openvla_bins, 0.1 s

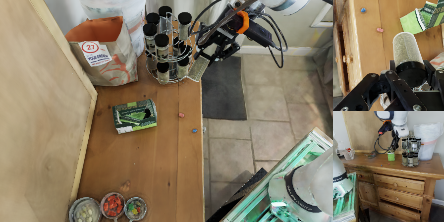R 112 -159 753, -51 63 59, -86 -35 -37, 44. Camera 794, 0 -46 -89

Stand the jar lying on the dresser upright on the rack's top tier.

127 124 124 138 125 119 11
